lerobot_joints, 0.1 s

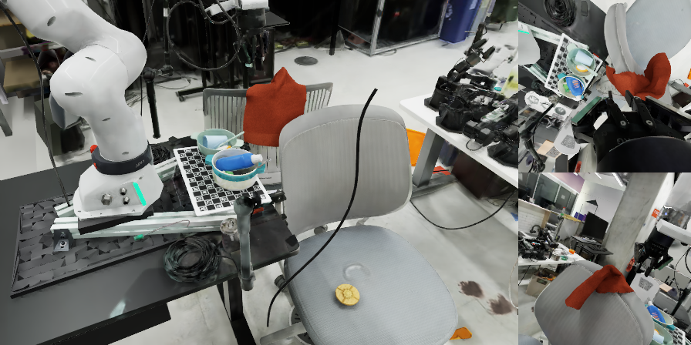R joints -32 -33 54 -147 24 124 58, 387 144 416, 5 -11 -99, 81 58 -2, 36. Camera 46 -797 849, 27 73 -63, 94 -35 0
{"j1.pos": -31.6, "j2.pos": -33.4, "j3.pos": 53.9, "j4.pos": -146.8, "j5.pos": 23.5, "j6.pos": 124.2, "j7.pos": 58.2, "grip.pos": 41}

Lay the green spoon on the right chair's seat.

{"j1.pos": -22.5, "j2.pos": -35.2, "j3.pos": 46.1, "j4.pos": -155.6, "j5.pos": 24.9, "j6.pos": 129.4, "j7.pos": 36.7, "grip.pos": 40}
